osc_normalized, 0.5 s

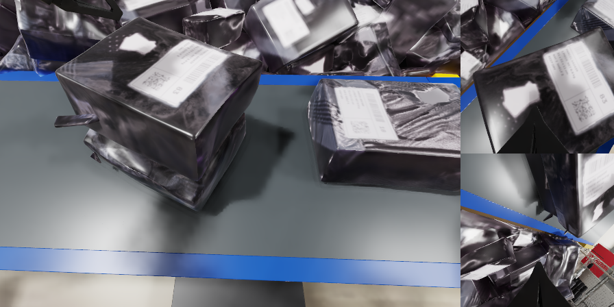R 712 -17 311, -8 60 -79, -55 64 54, 0. L 560 216 308, 35 -49 -80, -78 -62 4, 0. Base. Camera 217 26 469, 50 2 -87, 2 -100 -1

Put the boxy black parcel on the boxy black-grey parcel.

[0.068, -0.200, 0.011, 0.067, 0.067, -0.211, 1.00, 0.364, -0.052, 0.058, 0.115, 0.296, 0.048, 1.00, 0.000, 0.000, -0.001]
